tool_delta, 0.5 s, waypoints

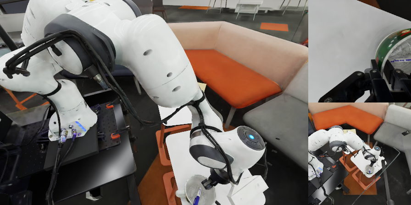R 195 662 181, -7 100 -3, -89 -8 -44, 17. Camera 738, -4 69 72, 100 6 0

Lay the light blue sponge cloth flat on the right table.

R497504465500500501569
